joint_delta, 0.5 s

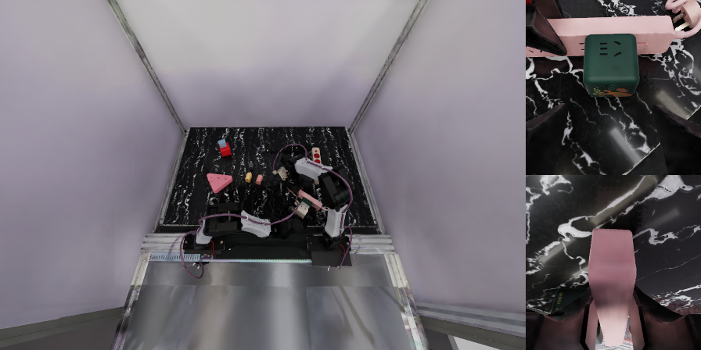R joints 29 110 73 -56 1 -23, 269 -173 30, -3 -4 -100, 79 -61 0, 27. L joints -86 116 59 25 -45 -22, 143 -165 58, 74 -56 -36, -61 -79 -2, 86. Camera -168 -2 964, 50 2 -86, 1 -100 -2

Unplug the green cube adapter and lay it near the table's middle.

R500500500500500500473 L542568566513522517501
